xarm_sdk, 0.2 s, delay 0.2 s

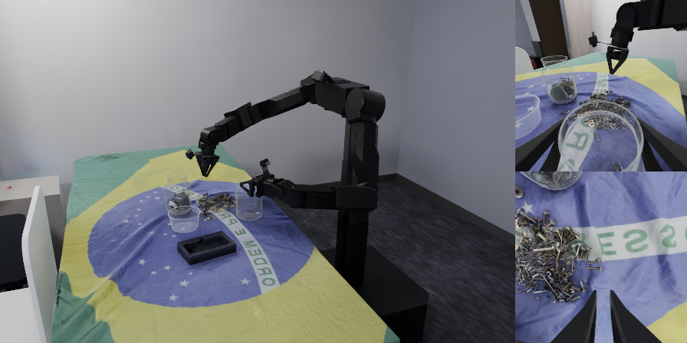R 564 -147 102, 17 8 -98, 33 -94 -2, 14. L 456 126 150, 50 -86 -8, -87 -50 1, 73. Camera 985 1688 796, -32 -88 -34, -94 34 0
right.set_servo_cartesian([564.2, -147.3, 102.2, -178.9, -10.6, 19.2])
right.set_gripper_position(120)
left.set_servo_cartesian([455.9, 126.1, 149.8, 174.7, -85.2, -54.6])
left.set_gripper_position(624)

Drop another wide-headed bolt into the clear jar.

right.set_servo_cartesian([562.3, -147.3, 56.3, -179.9, -8.0, 16.4])
right.set_gripper_position(130)
left.set_servo_cartesian([456.0, 126.0, 149.9, 175.5, -85.2, -55.4])
left.set_gripper_position(563)
